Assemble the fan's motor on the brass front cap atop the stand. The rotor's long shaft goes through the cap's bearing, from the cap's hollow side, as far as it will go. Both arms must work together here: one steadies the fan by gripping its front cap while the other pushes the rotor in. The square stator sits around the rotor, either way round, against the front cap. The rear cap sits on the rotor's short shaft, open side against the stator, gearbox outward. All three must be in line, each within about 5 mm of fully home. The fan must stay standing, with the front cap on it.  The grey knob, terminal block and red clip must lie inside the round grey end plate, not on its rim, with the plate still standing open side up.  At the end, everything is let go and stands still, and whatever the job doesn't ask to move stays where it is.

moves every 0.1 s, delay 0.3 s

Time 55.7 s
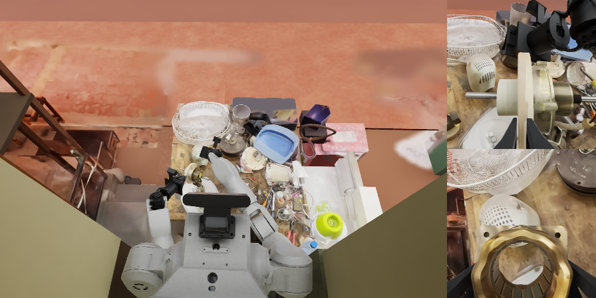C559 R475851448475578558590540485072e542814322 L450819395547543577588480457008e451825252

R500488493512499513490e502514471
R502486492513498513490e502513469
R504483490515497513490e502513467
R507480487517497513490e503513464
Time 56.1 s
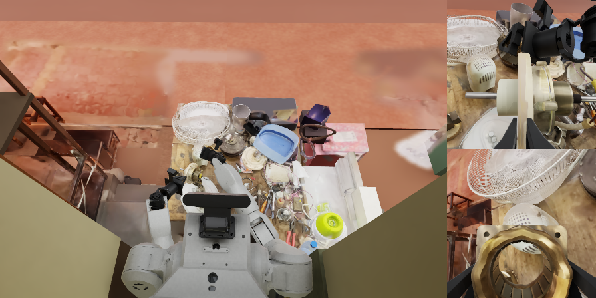C559 R474847447462563568583556494072e542818313 L450819395547543577588480457008e451825252

R510479482517497512490e503512462
R511479478517496511490e503511462
R514479475518495510490e503510461
R516478472518494509490e503508461
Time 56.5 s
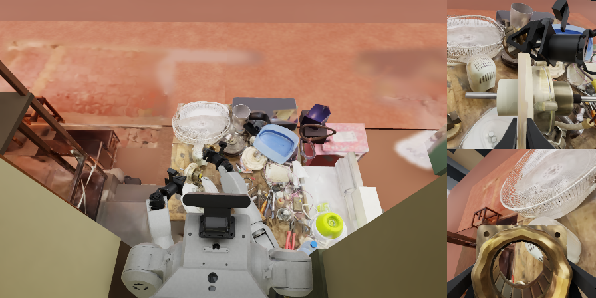C559 R477839444450539578573567513072e543823300 L450819395547543577588480457008e451825252

R516479469517494507490e503507462
R515480466517494506490e502505463
R514481463516493505490e502504464
R513484462515493503490e502503465
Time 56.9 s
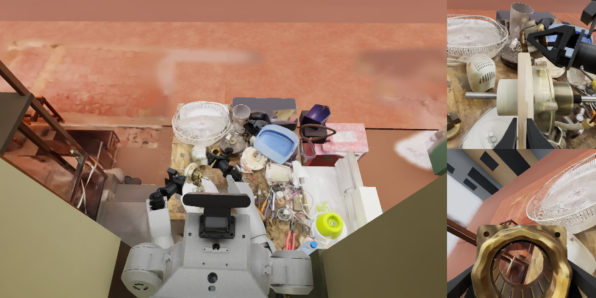C559 R483831435441515579565567536072e543826286 L450819395547543577588480457008e451825252

R512486463514494502490e502502467
R510487464512493502490e502501470
R509488466511493502490e502500473
R508490470509495501490e502500477
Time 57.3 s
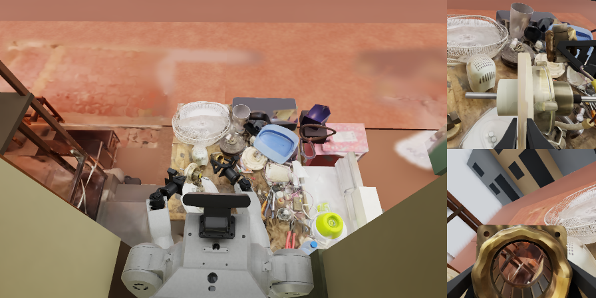C559 R489826421433499574560558555072e544827274 L450819395547543577588480457008e451825252

R506492474508496501490e501499480
R503492479506496502490e501499485
R501493487504498503490e501499491
R500493494502499503490e500500495
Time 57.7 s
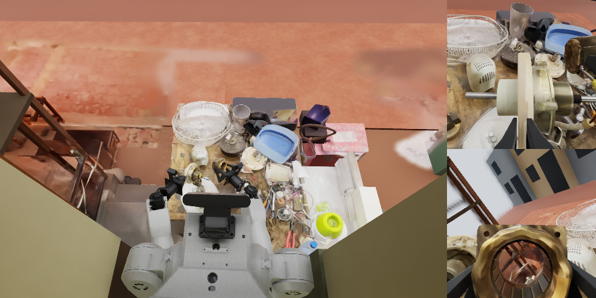C559 R493824411427492568556550566072e544827266 L450819395547543577588480457008e451825252

R498492496502499503490
R498492496502499503490
R498492497501500503490
R498492497501500503490
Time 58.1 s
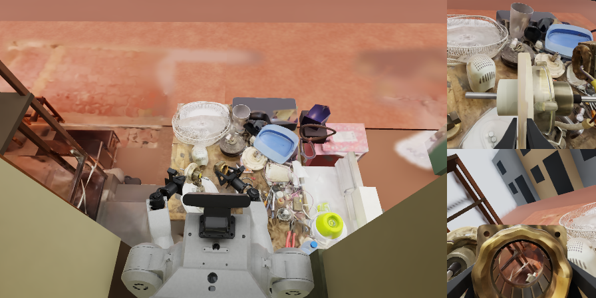C559 R494824408426491566555549568072e545827264 L450819395547543577588480457008e451825252

R499494497
R499497498
R498499499
R498499499
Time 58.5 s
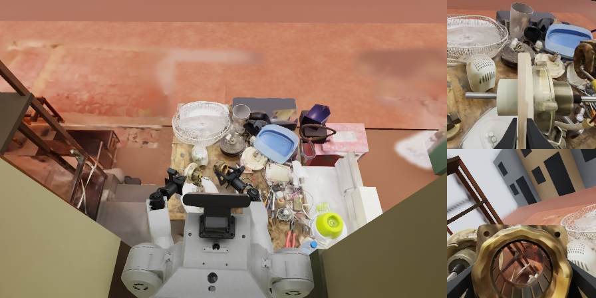C559 R494823408426489566554549568072e544827263 L450819395547543577588480457008e451825252

R498495494505499499490e500500497
R497486481515496495490e499499490
R493480463525493490490e497498482
R491481450530490487490e496497476
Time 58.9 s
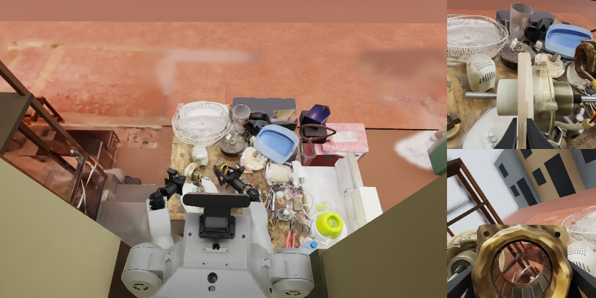C559 R493822407426487566554548570072e544827262 L450819395547543577588480457008e451825252

R490490450526490487490e496497476
R493500466516494490490e497497483
R499503489505499496490e499499492
R502502501
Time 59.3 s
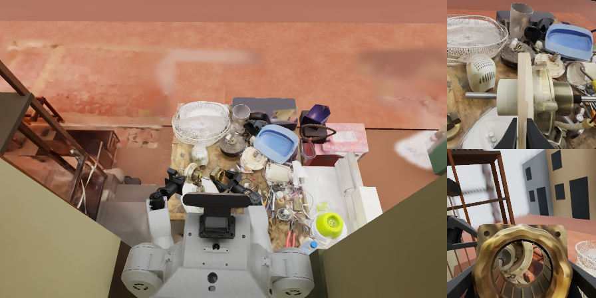C559 R488814388413479545545506589072e543826257 L450819395547543577588480457008e451825252

R503500505
R503500504
R502500504
R502500504
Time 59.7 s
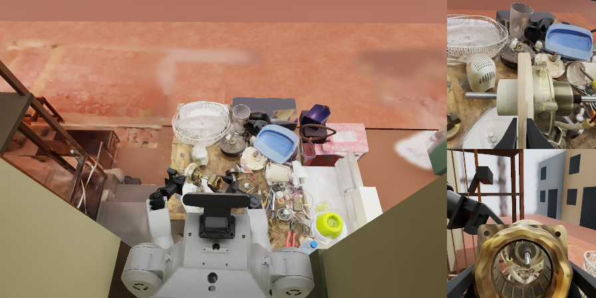C559 R488814385412480542543500590072e543826253 L450819395547543577588480457008e451825252

R501500503
hold
hold
hold
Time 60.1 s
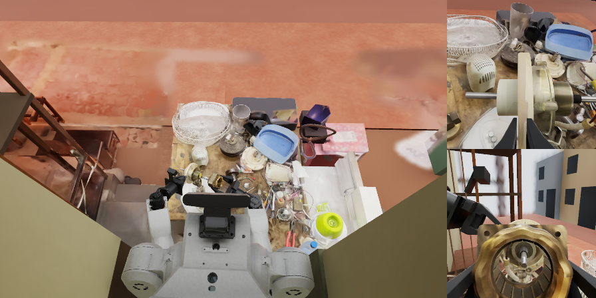C559 R488814385412480543544501590072e543826253 L450819395547543577588480457008e451825252

hold
R489505506
R479509511
R475510513e507503517
R478507510e514503515
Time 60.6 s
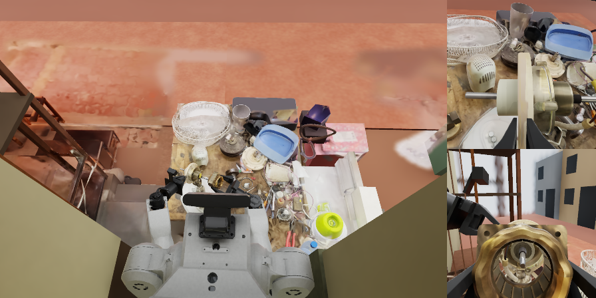C559 R488815386412480544544501590072e543826255 L450819395547543577588480457008e451825252

R486505506
R494508507
R494507508e510502509
R492504505e513502509
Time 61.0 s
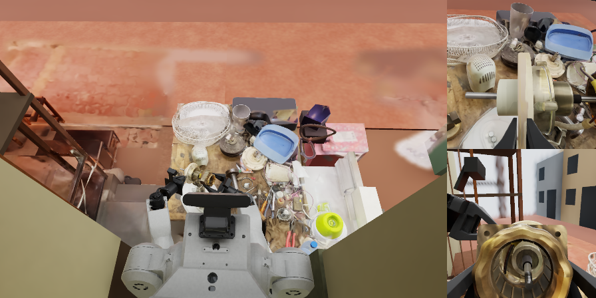C559 R477817390412480542543502590072e544827259 L450819395547543577588480457008e451825252

R492502502
R495503503
R494503504
R494502504e507501507
